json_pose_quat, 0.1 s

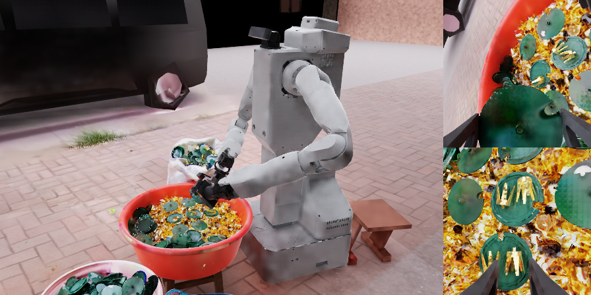R 405 21 189, 53 25 -81, 7 -96 -26, 28. L 507 178 303, 34 -81 -48, -64 18 -75, 76. Camera 934 1631 1078, -33 -88 -34, -94 35 0
{"right": {"position": [0.405, 0.021, 0.189], "rotation": [0.135, -0.950, 0.004, -0.281], "gripper": 0.028}, "left": {"position": [0.507, 0.178, 0.303], "rotation": [0.041, 0.389, -0.765, 0.511], "gripper": 0.076}}

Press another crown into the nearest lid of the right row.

{"right": {"position": [0.403, 0.026, 0.177], "rotation": [0.134, -0.947, -0.010, -0.292]}, "left": {"gripper": 0.036}}
